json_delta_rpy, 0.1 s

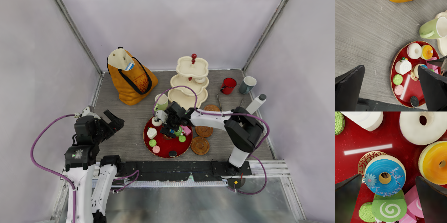R 226 25 44, 10 57 -82, 99 -16 1, 86. L 175 289 217, 80 1 -60, 36 -81 47, 86. Camera -116 16 854, 50 2 -87, -1 -100 -2

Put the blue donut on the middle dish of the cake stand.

{"right": {"position": {"x": 0.1, "y": 0.5, "z": -1.7}, "grip": 1.00}}
